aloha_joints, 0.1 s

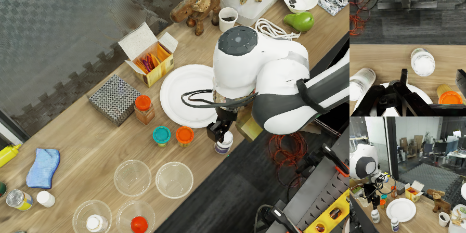R joints -56 27 60 -141 -39 140 35, 432 73 141, -14 0 -99, 0 100 0, 63. Camera 289 415 989, 29 -29 -91, -71 -71 0
[-0.971, 0.477, 1.044, -2.454, -0.672, 2.448, 0.607, 0.77]

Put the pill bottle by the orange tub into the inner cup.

[-0.959, 0.485, 1.031, -2.448, -0.683, 2.448, 0.613, 0.77]
